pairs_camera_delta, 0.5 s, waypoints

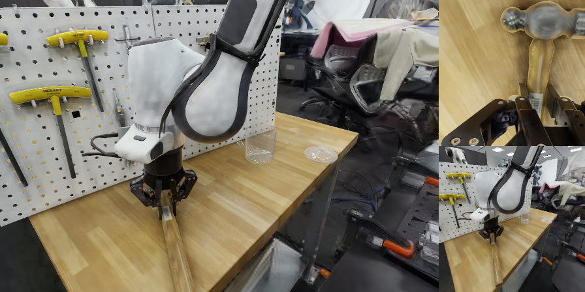R -115 141 536, -4 89 46, 93 -13 34, 24. Camera 395, -3 -87 -49

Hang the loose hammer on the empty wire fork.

position x=+1 y=-4 z=-2 rotation rx=-0.1 ry=-0.2 rz=-0.1 grip=-24
